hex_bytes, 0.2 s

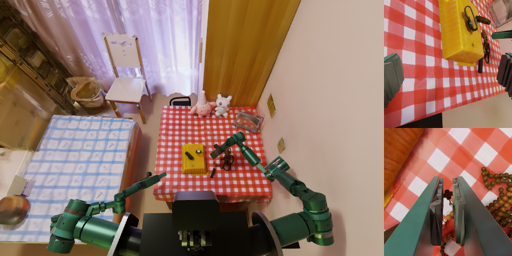R 171 1301 640, -17 96 22, 78 -1 62, 9. L -208 1235 451, 61 54 58, 69 -72 -5, 79. Camera 1383, 0 83 55, 100 0 0

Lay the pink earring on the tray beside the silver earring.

8965D571D8048117B4F17800800800800800800000
